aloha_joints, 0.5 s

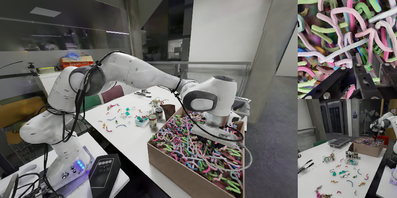R joints -47 42 -10 -74 8 115 -61, 439 -598 199, 0 0 -100, -7 100 0, 21. Camera 6 -647 641, 66 63 -41, 66 -74 -7
[-0.812, 0.731, -0.181, -1.285, 0.147, 1.999, -1.064, 0.24]

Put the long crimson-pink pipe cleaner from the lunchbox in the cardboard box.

[-0.810, 0.722, -0.181, -1.294, 0.145, 1.997, -1.063, 0.24]
